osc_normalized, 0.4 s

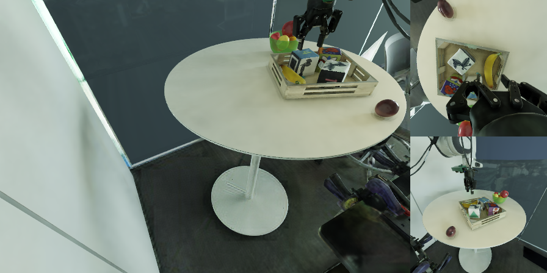R 616 -37 153, -2 -2 -100, 31 95 -2, 64. Camera 138 565 427, 67 -26 -70, -43 -90 -7

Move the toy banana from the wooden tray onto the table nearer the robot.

[0.049, -0.032, -0.049, -0.004, -0.015, -0.025, -0.45]
